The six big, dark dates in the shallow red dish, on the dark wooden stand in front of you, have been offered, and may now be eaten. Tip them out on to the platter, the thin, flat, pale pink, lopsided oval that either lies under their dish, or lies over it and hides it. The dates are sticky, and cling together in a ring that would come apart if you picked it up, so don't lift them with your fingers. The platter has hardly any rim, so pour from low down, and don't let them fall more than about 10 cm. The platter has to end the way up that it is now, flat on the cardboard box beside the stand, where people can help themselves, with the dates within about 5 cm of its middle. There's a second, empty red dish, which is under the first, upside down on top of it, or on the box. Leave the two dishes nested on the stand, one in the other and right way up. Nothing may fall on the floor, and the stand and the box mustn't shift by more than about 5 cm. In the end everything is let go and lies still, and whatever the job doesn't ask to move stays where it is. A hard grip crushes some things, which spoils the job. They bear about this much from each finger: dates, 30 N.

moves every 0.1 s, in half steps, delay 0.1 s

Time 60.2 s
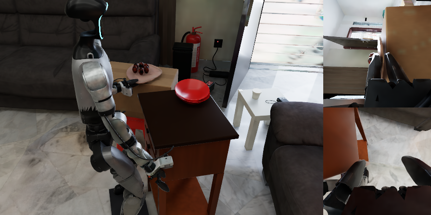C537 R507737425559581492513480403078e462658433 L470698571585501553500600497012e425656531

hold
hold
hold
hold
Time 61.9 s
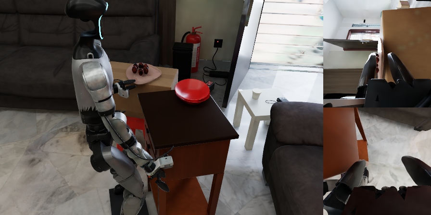C537 R507737425559581492513480403078e462658433 L466698567586503552498600498025e418656528

L488496482
L486498482
L488498484
L488498486
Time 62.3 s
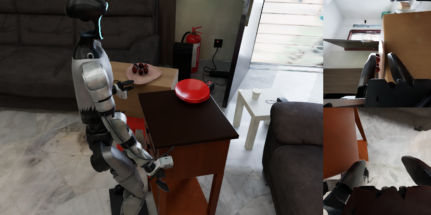C537 R507737425559581492513480403078e462658433 L465697564586502551499600499025e413656526

L488498488
L490500494
L490500496498496500514
L488500496498496500514
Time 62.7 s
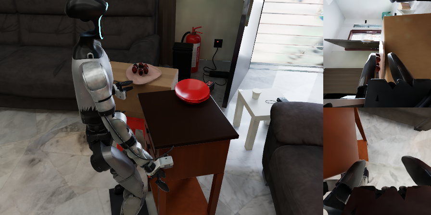C537 R507737425559581492513480403078e462658433 L464697562586501551499600499028e410656524

L486500494498496500508
L488498496
L488500496
L488500498
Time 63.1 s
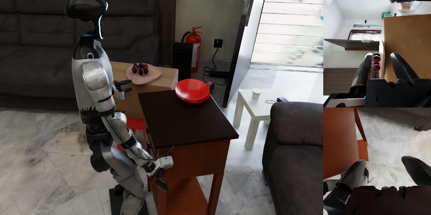C537 R507737425559581492513480403078e462658433 L462696561586502551499600498039e409655523

L488500498
L486500498
L488500496
L488500496
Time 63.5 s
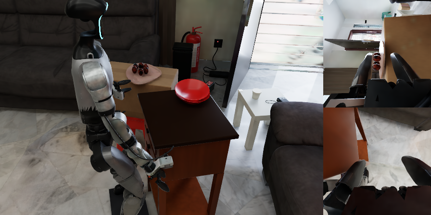C537 R507737425559581492513480403078e462658433 L461696560586502551499600498039e407655523

L488498496
L488500498
L488500498
L488500498
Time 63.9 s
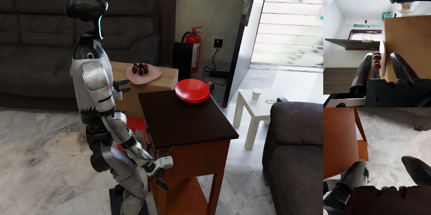C537 R507737425559581492513480403078e462658433 L460695559586501551499600498039e406654522

L486500498
L490502500
L492502500
L492502500
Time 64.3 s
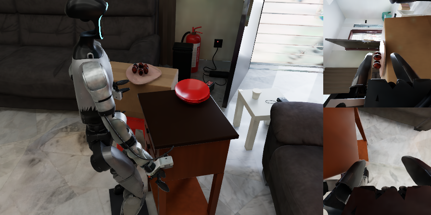C537 R507737425559581492513480403078e462658433 L459695558586502552499600498039e405654522

L494502502
L494504502
L494504502
L494504502
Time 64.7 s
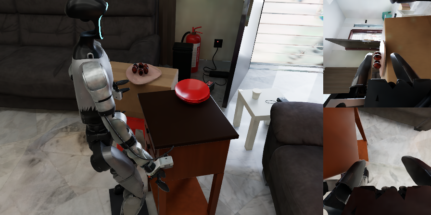C537 R507737425559581492513480403078e462658433 L459695558585501552500600498039e405654521

L496502502
hold
hold
hold
